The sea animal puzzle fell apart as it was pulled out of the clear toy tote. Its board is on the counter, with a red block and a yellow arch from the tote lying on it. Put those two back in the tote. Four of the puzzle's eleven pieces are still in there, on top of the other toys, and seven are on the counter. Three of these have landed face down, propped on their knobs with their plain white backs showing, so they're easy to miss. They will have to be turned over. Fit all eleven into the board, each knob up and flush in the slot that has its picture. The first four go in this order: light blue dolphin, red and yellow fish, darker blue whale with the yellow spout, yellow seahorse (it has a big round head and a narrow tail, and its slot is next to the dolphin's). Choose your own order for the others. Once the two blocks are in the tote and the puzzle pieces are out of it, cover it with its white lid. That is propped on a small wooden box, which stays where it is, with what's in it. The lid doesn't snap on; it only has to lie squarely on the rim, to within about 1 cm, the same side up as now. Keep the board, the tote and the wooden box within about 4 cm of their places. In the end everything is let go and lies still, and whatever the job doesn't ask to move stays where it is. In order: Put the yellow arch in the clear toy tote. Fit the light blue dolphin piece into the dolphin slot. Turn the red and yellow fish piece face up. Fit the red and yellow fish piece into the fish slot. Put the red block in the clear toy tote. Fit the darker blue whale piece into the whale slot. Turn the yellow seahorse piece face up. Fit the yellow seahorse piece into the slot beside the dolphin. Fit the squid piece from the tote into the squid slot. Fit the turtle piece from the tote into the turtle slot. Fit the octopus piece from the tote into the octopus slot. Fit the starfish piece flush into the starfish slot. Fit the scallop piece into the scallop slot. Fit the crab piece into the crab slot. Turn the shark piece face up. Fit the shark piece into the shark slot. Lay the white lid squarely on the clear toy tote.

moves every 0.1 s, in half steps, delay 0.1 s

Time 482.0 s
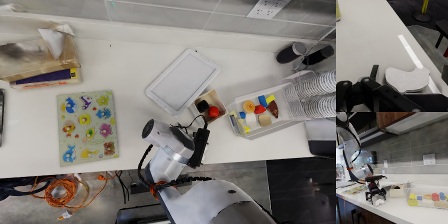C576 R572671231580553471467499406088e542537184

R504504504
R501504501
R500502500500500500460
R499502499500498500460
R497500500500498500460
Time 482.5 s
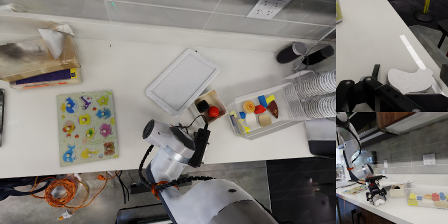C576 R573672231580553472467500406079e542537185

R499500499500500500460
R500500500500500500460
R500500500500500500460
R500500500500500500460
hold
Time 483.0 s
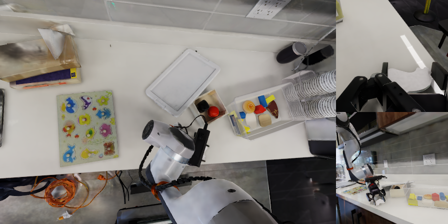C576 R573672231581553473468500405063e543537184

R499480499
R497460500
R475440507504500514490
R451420513509500526490
R412420520513500549490
R382430526519500566490
R361444529523498577490
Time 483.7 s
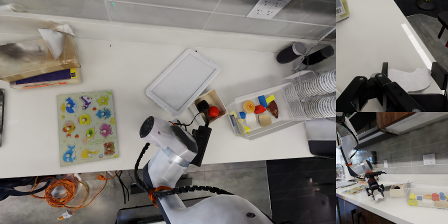C576 R564665236573564476467502406063e544532177

R356454529526498582490
R352466531526498585490
R352472531526496585490
R352480534527496583490
R350486535527496583490
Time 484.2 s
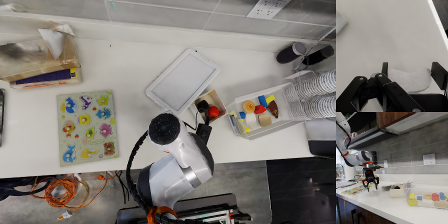C576 R536659244529595490466500406063e549525161

R349494537529496582490
R355500536528496579490
R397500526522496557490
R405504525520494550490
R426506522516494536490
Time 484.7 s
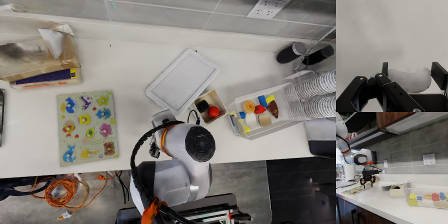C576 R510659251480598506465499406063e548525158

R414510527516494542490
R424512525516496536490
R411518533518496543490
R428514532515496532490
R414518542518496537490
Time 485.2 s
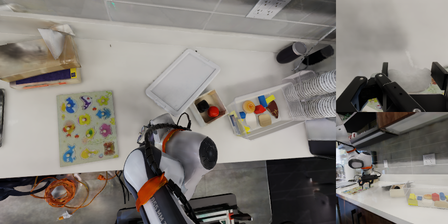C576 R497661253457589514465498406063e546526162

R422536543516496533490
R424554542516496533490
R447560536511494523490
R461558532508494515490
R472534528506494511490
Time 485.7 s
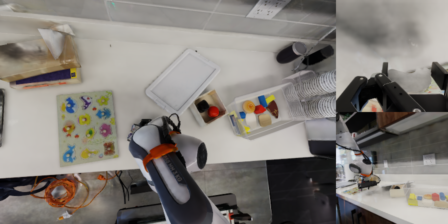C576 R487669255443580520466499406063e542530172

R474512525506496508490
R474496523506496508490
R477488520506496508490
R480490517506496508490
R481490515505496507490
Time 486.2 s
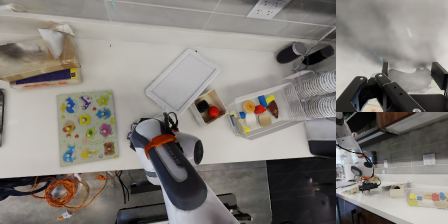C576 R486673257442579520466499406063e541533177

R485494514505498507490
R489496509
R495500506500500503523
R499502501499500501523
R500500500500500500523
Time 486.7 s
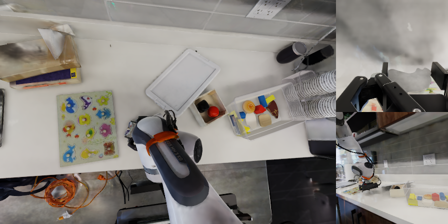C576 R484672259439577521467500405067e541533178

R501500499500500500516
R501500499500500500506
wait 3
R507486495
R512470495
R514460494497506495500
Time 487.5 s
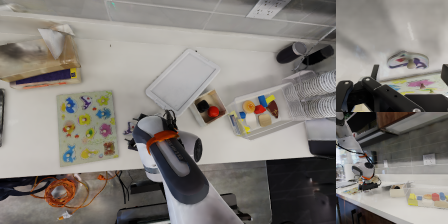C576 R484672259439576521467500405086e541533178

R516450491495512490500
R516448485489530477487
R519450482484546464487
R513462477482546463479
R504462477484548464489
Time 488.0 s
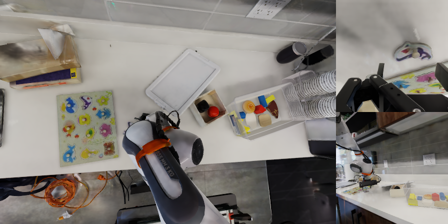C576 R487666261449583523455497411073e541531173

R508470483486542471490
R512474487489542474500
R515476489492538479500
R509474490492538482488
R507474490489540482488
